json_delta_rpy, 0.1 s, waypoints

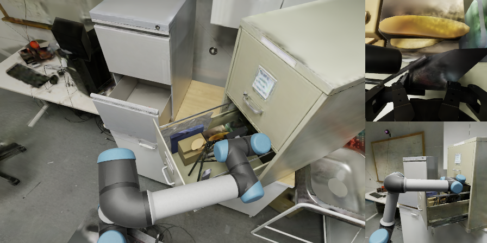R 557 -312 231, 28 35 -89, 76 -65 -2, 52. Camera 19 -301 1102, 57 23 -79, 39 -92 1

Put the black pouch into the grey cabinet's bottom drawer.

{"arm": {"position": {"x": 3.9, "y": -34.5, "z": 44.3}, "rotation": {"roll": -9.7, "pitch": -2.8, "yaw": -4.8}, "grip": 0.14}}
